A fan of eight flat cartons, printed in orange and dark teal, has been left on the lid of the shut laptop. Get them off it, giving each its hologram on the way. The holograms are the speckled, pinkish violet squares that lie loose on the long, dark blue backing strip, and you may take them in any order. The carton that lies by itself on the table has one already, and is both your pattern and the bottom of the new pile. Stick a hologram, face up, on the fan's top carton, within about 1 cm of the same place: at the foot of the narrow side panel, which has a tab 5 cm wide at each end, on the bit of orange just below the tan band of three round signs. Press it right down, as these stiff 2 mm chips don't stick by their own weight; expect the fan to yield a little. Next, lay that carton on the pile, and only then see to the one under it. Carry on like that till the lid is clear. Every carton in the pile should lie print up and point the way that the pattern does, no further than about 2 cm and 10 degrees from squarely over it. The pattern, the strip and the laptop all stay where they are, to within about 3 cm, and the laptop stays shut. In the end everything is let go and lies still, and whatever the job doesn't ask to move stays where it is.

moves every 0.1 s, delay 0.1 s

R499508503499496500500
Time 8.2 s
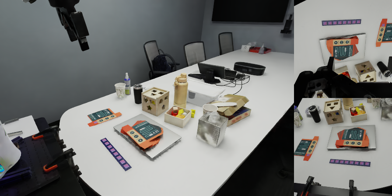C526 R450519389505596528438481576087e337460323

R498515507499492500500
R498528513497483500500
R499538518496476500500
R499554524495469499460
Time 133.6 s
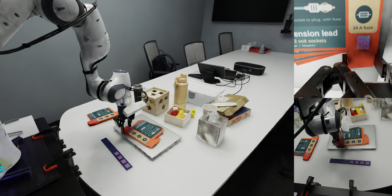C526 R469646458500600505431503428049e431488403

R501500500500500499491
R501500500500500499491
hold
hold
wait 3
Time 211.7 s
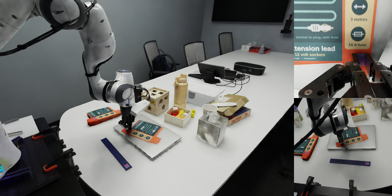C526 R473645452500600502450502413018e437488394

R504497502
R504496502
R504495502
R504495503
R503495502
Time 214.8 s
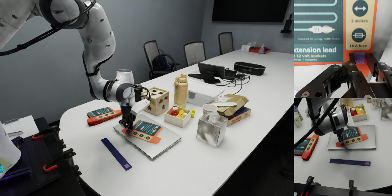C526 R474644452500600501450501414027e437488394

R502495501
R502491501
R502488501
R501488501500500499500
R501489501
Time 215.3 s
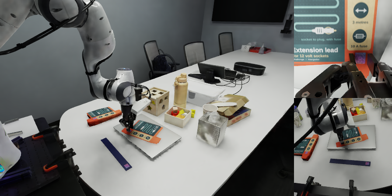C526 R475643452501600501449502414028e436487394

R500493500499500500476
R499496500499500500476
R498499500499500500480
R498502500499500500490
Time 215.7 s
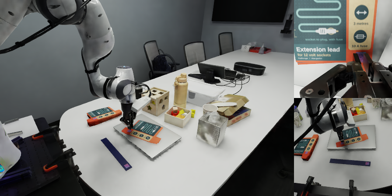C526 R476640452502600502450502414009e436485393

R498504500
R499505501
R500507501
R500509501
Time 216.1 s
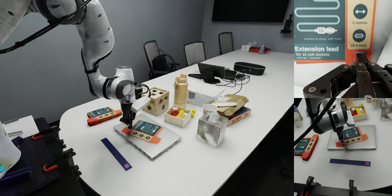C526 R475641452502600501450502414004e436485394

R501512501
R501514502
R502515503
R503516504
R505517505
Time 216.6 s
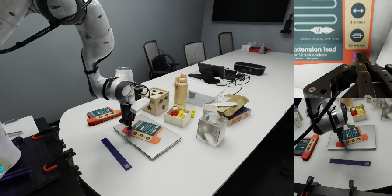C526 R474642451501600500449501414004e436486394

R506517506
R506517507
R505516506
R505515506
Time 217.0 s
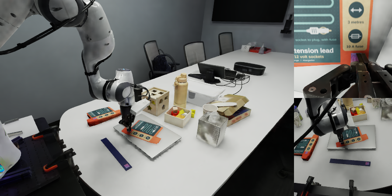C526 R474644451501600500449500414004e436487395

R505514506
R506513507
R506511507
R507510508
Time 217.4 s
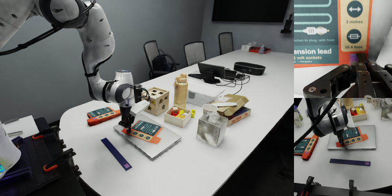C526 R473645450501600499449500414004e436488395

R507510508
R507510508
R505509506
R504508505
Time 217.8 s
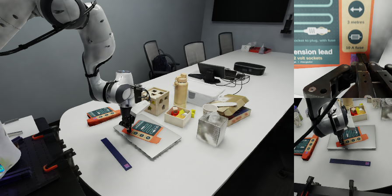C526 R474646451501600500449501414004e436489396

R503507503
R502507503
R502507502
R502507502
R501499501
R501491501
R501485500
R500479500
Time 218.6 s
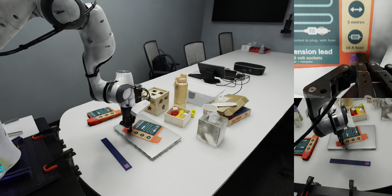C526 R475646452502600500449501414004e436489396

R494480505501499501540
R487483509502500503540
R481492509503500505540
R478500508503501506540
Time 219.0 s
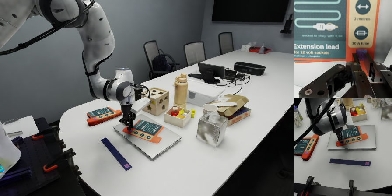C526 R475643455503600503450504414022e436488396

R481505504502501505540
R484509503501501505536
R487509502501501504526
R491508503501501503516
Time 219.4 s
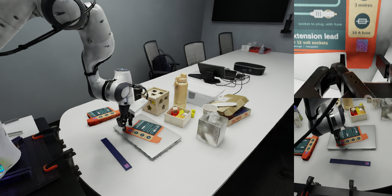C526 R470645457500600504450503413061e436489396

R495505504502501502506
R497504504
R498502503
R498501503
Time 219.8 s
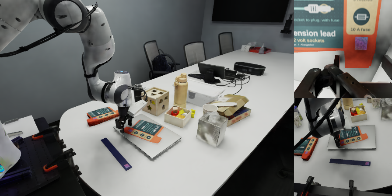C526 R469647457499600504450503413072e437491396

R499500502
R499500502
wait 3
R499499501
hold
hold
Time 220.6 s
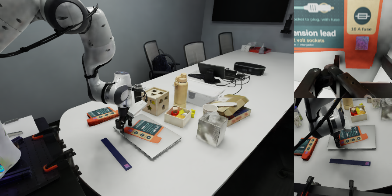C526 R469648458498600505450503414072e437491396

hold
hold
hold
hold
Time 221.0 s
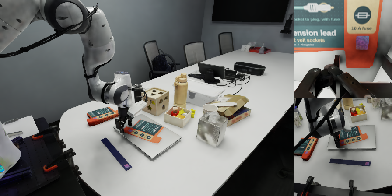C526 R469648458498600505449503414072e437491396

hold
hold
hold
hold
hold
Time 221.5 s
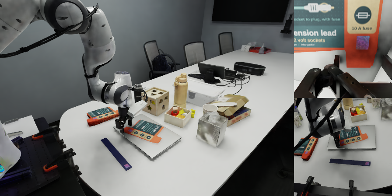C526 R469648458498600505449503414072e437491396

hold
hold
R499499500
hold
R500499499499500500468
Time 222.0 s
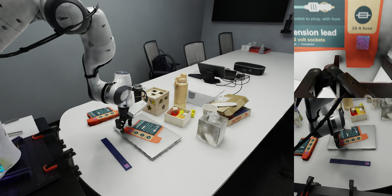C526 R469648458498600505449503414072e438491396

R500499499499500500468
R500499499499500500471
R500499499499500500482
R500499499499500500491
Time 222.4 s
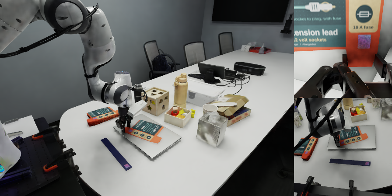C526 R469647458498600505449503414049e437491396

R500500499499500500491
R500500499499500500491
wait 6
R500499500
hold
R500497500
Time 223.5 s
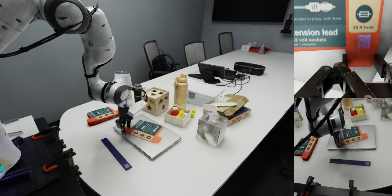C526 R469648458497600505449503414049e437491396

R500495500
R501495500
R501495500
R501495501
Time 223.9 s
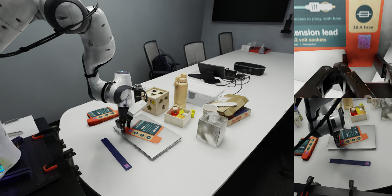C526 R468647458497600504449502414049e437491396

R501496501
R501496501
R501496501
R500497500
R499498500
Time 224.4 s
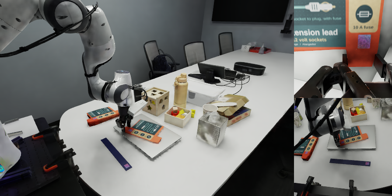C526 R469647458498600504449503414049e437491396

R499499499
R498500498
R498500498
R498500498
hold
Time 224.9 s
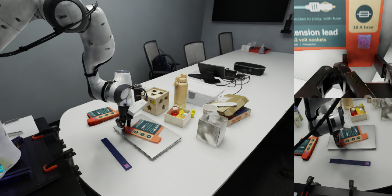C526 R469646458498600504450503414049e437490396

hold
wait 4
R499492501
R497484503
R486473508501498500490
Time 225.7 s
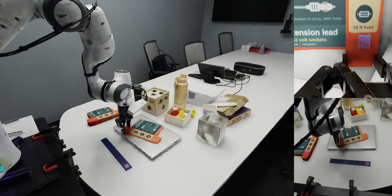C526 R468646458498600504449503414049e436489396

R475465512500496500490
R456462511498484501490
R441462508496473502490
R431468507495463502490
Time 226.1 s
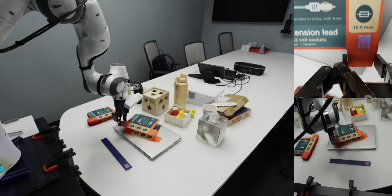C526 R461637462496600505456503410049e433483395

R427474507495457501490
R429483510494454500490
R432490514494452499490
R439499519495452499490
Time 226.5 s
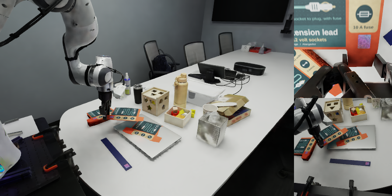C526 R437630465492600498496497400049e427476396

R445506523495452498490
R456514525496456498490
R463522528496460498490
R473529530498472498490
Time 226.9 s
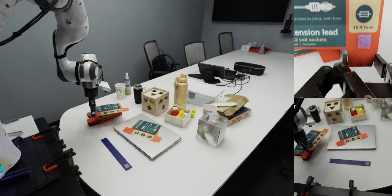C526 R418630470496599489540492409049e421475402

R479533530499482499490
R488533526500490499490
R495531522501494499490
R502528518501496498490
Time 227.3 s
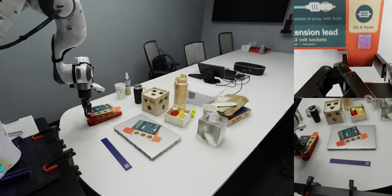C526 R409635475497599486556490418049e419480409

R504524515501497498490
R505520514501498498490
R505518514502498498490
R505516513502498498490
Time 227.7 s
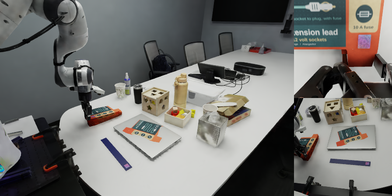C526 R408640476497599486557490419049e420484412

R505515512502498498490
R505513512502499498490
R505512512502499498490
R505511512502499498490
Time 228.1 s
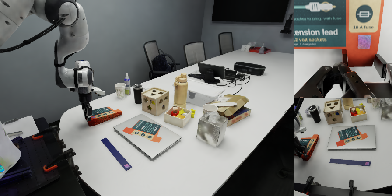C526 R408641476497599485558490419049e420486413

R505510512502499498490
R505510512502499498490
R503509510
R501507507
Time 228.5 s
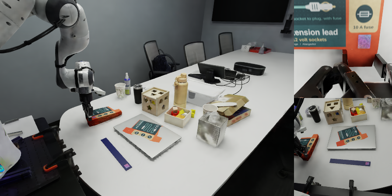C526 R409642477499599486559489420049e420487414

R500504504
R500501503
hold
hold
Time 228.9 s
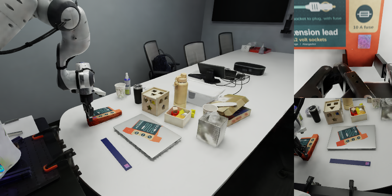C526 R409644479499599487558490419049e420489415

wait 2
R500499498
R500499498
R500499498
R499499498
R499499498
R499499498
R499499498
R499499498
R500498499
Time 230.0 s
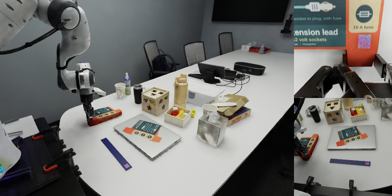C526 R409644479499599487558490419049e420489415

R500498499
R501498499
R501498499
R501498499500500500515
R501498499500500500515
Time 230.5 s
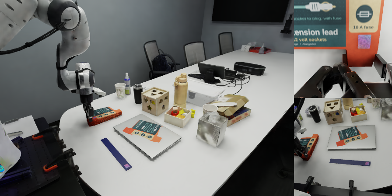C526 R409644479499599487558490419049e420489415

R501499499500500500515
R501499499500500500506
hold
hold
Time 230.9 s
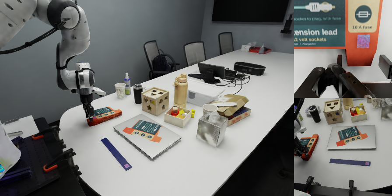C526 R409643479499599487558490419064e420488414

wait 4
R502493497
R505486494
R514479482500504500500
R521474472501507500500
R529473458502520500500
R534473448502531501500
